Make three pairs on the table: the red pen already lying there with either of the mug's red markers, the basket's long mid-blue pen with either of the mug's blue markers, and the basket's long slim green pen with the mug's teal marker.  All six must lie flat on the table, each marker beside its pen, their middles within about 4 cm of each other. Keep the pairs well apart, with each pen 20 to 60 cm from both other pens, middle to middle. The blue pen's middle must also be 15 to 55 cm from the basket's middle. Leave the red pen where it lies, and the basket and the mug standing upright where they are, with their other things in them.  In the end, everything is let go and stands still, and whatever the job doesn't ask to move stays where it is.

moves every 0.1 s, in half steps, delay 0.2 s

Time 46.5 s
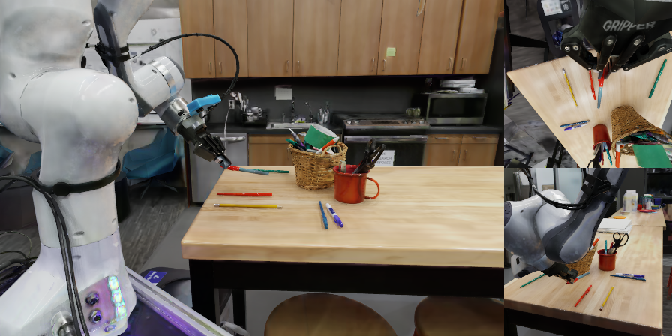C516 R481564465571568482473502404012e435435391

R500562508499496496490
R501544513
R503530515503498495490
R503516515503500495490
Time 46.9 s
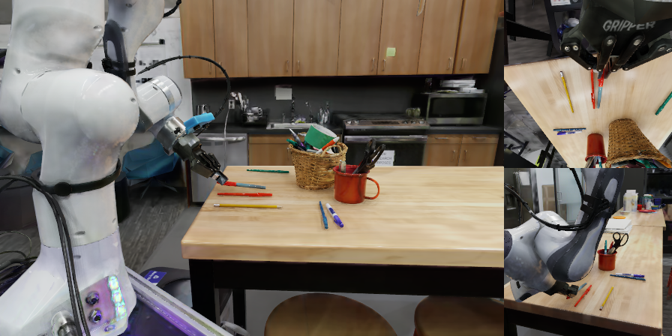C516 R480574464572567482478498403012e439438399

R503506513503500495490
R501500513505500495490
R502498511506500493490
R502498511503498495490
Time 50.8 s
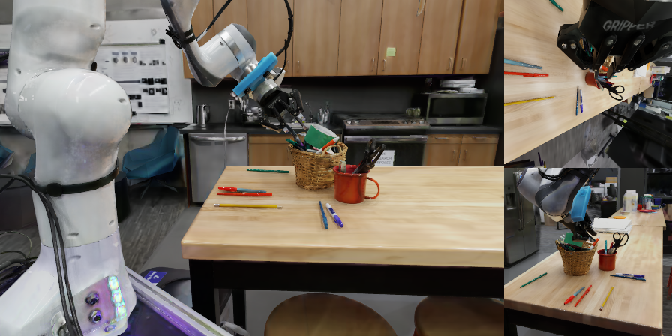C516 R537534453552566446428568515028e449438395

R618454489550586479500
R619454492550586479500
R614468497550584479500
R607482501550584479500
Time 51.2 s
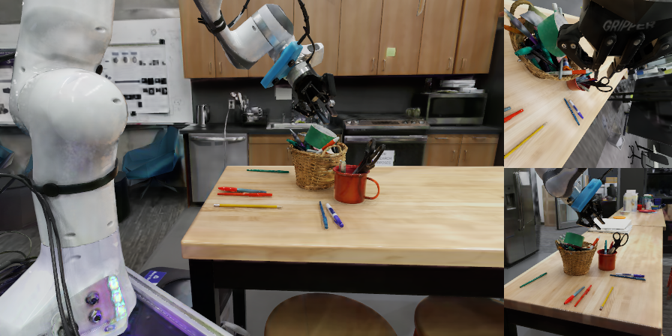C516 R555526449538574445454567558028e457442397

R584522512550584479500
R565554520550584479500
R542590531550580479500
R529612540550576479500
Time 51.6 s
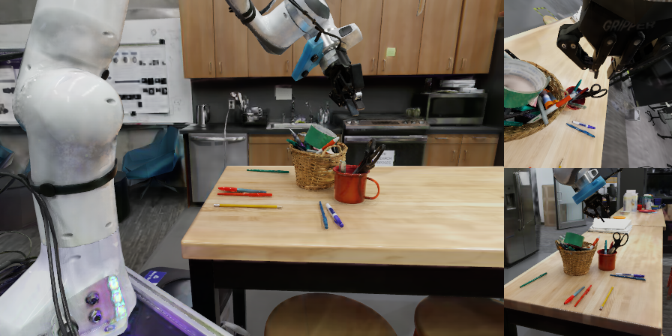C516 R568526447526583450493553585028e465446399

R520602536542562481500
R514582528534548486500
R508548518525530492500
R503522511517516496500
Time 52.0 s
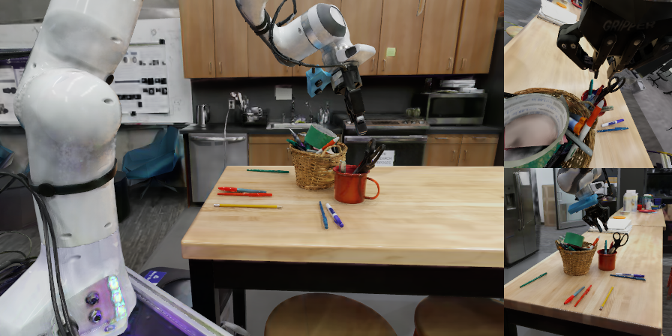C516 R572541451520589459527535590028e470450401

R501506506513508499500
R499500504510504500500
R499500504510502500500
R499500504510502502500
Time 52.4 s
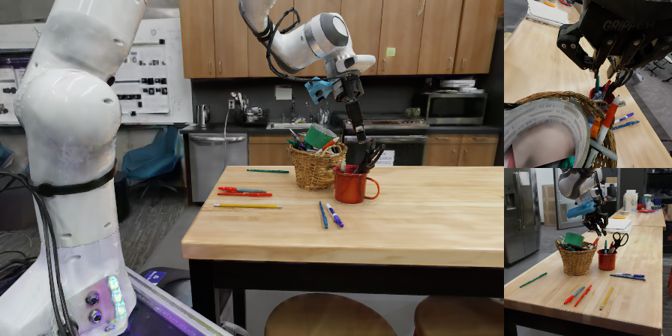C516 R572544452519590461534531589028e471451402

R498500501508502502500
R496498499
R494498499
R494496499
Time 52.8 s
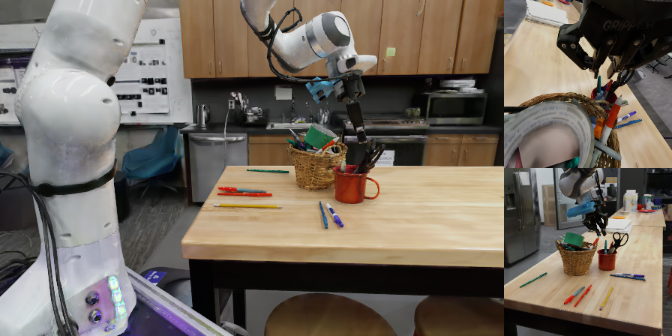C516 R573544453518591464535528589028e472451402

R494498501
R496500501
hold
hold
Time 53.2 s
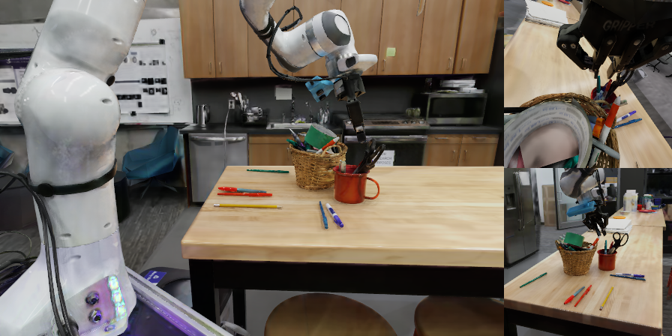C516 R572543453518592465535528590028e471451401

hold
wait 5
R501518494500496500500
R503536488500492502500
R502550482500492502500
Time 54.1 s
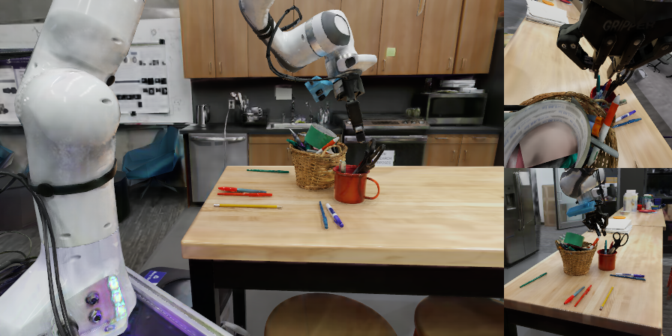C516 R572544453518592465534528590028e471451401

R504558476500494502500
R508556477
R511552480
R512536486
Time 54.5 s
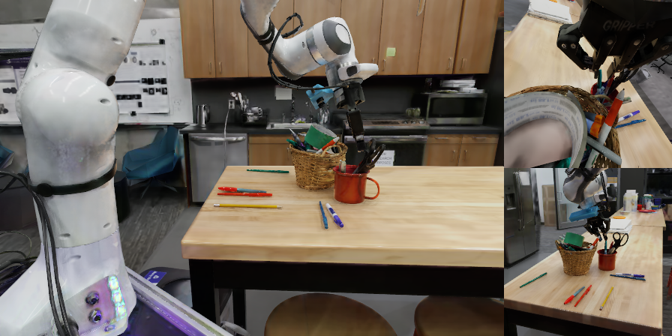C516 R572551450518592466531527591028e472451400

R510522492
R509510496
R509504498
R509502498
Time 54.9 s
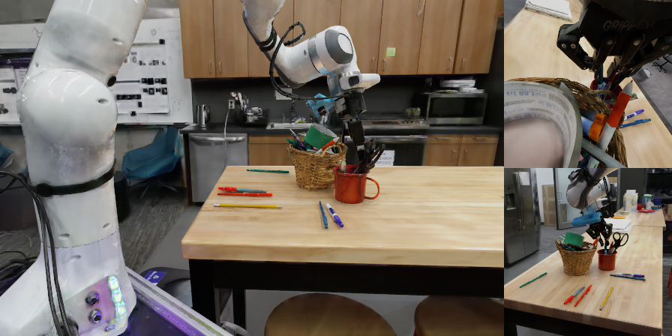C516 R572555449517593467531527591028e473451400

R509502498
R509502498
R509502498
R506504499
R506502501
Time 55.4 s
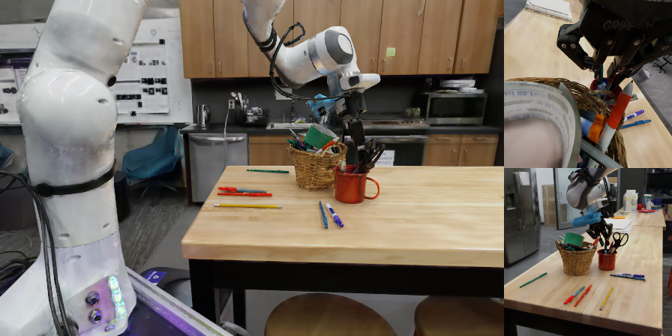C516 R573555448518592466530528591028e473451400

R503500503
R503498503
R501498504
R501498502
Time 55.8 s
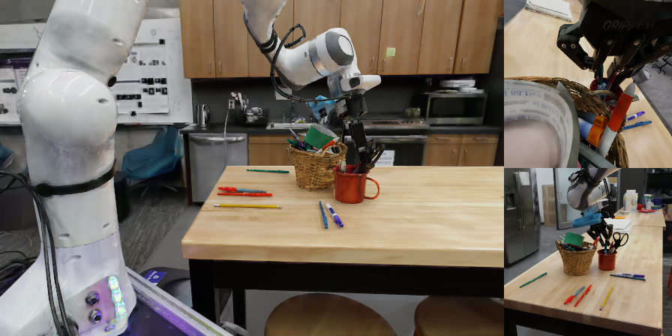C516 R573556448518592466530528591028e473452400

hold
hold
R502500500498500500472
R500500500498500500472
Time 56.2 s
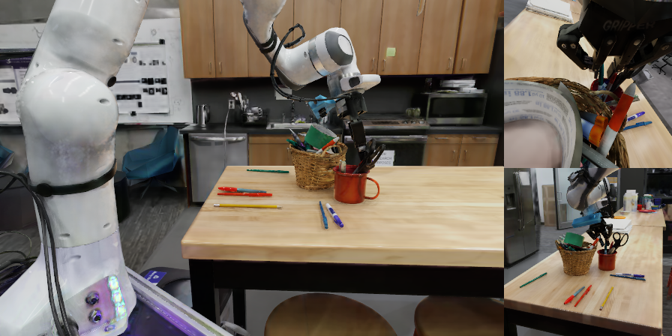C516 R573555448519592466530528591028e473452401

R500500500500500500475
R498500500500502500484
R498498500500502500488
R498498500500502500488
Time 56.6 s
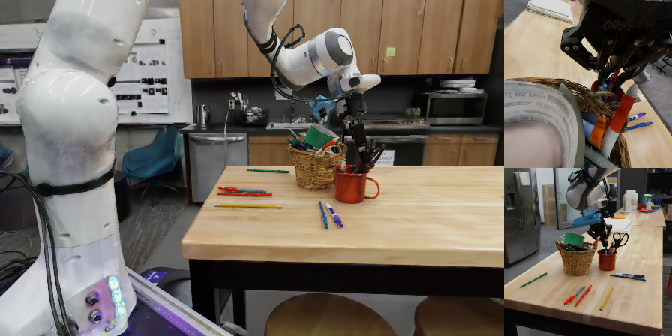C516 R574556449519592466530528591012e473452401

R507484498500502500488
R515468497502502499490
R533438500
R547414501
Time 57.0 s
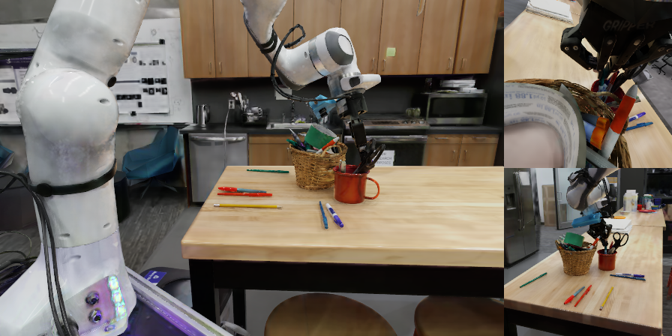C516 R575555449520592466531527591012e473452401

R555398503
R561392504
R564398507501500506490
R566402510502498509490
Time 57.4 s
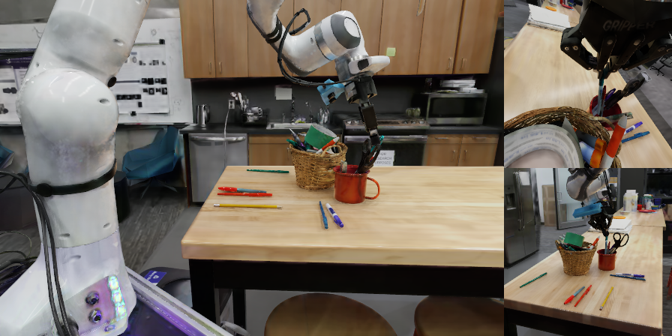C516 R582540449523591465533526591012e474453401

R561398511502498509490
R555392511502498509490
R530394522500490510490
R507398532497482514490
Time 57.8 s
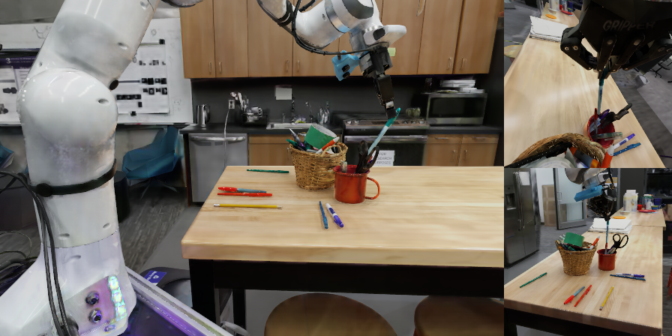C516 R591523449522591464534527590012e477456403

R457424560485462519490
R416448585476444523490
R380468605467428525490
R360472610461418526490
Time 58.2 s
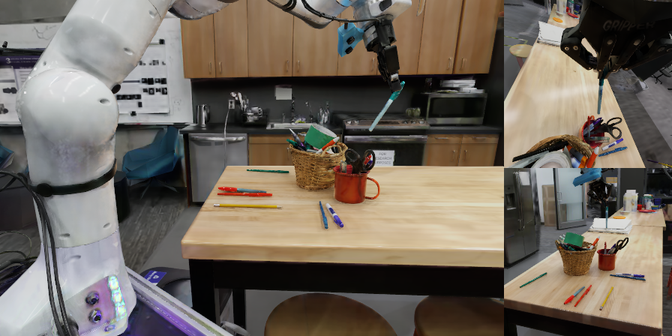C516 R588510455522590462519534592012e478460407

R349470603458414527490
R346466592456412528490
R346462584456412530490
R347462580454412530490
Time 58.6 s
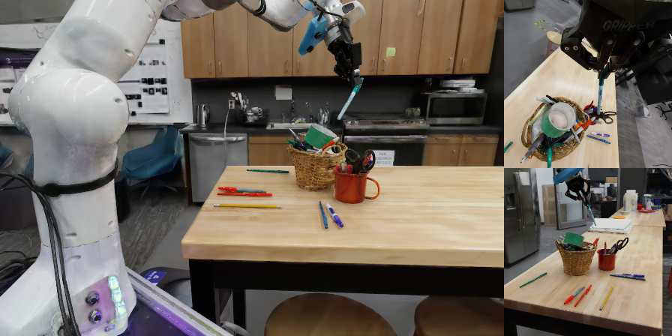C516 R567507476529585456478551583012e470460414

R347464580454412530490
R348464583454412528490
R350466585454412528490
R352464586454412528490
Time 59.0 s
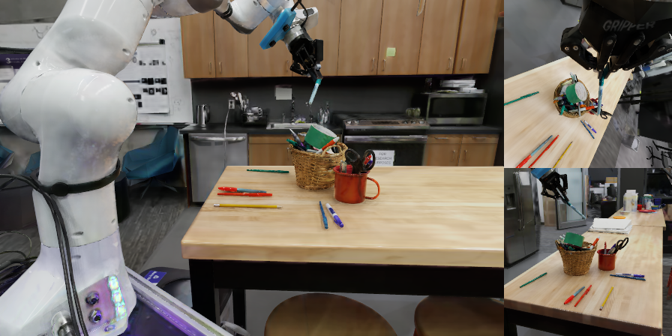C516 R544503492539579453440561552012e461459420

R358472583454412528490
R366480585454412528490
R381504576454412528490
R393526569454412528490
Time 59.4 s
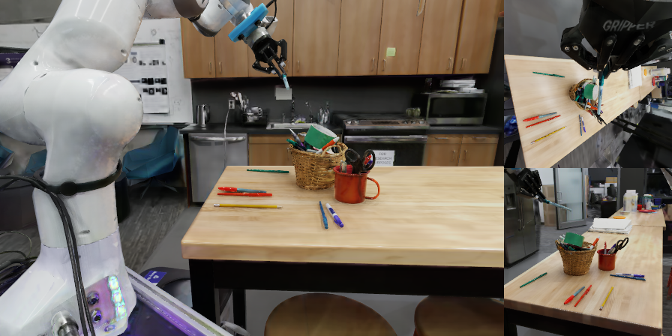C516 R520500507550574456419559507012e452459424

R412562551452412528490
R427592538453410526490
R449628516455410524490
R463650493457410525490
